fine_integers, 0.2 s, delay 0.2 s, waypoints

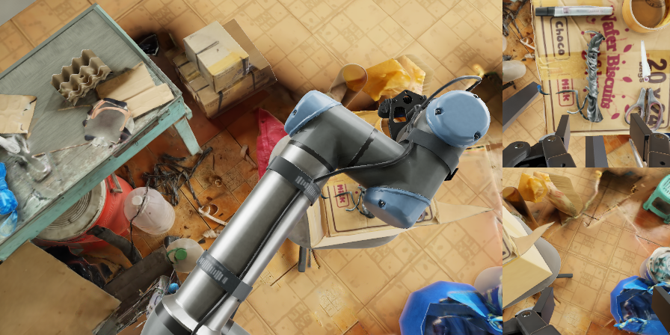R 375 -332 548, 48 2 -88, 3 -100 -1, 87. L 468 68 480, 0 0 -100, 55 -83 0, 56. Camera 181 225 1297, 20 10 -97, 46 -89 0
37519,-33216,54762,-30272,-439,-7718,8714,46778,6790,48043,-30052,-9072,-24,5566

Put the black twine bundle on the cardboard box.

done
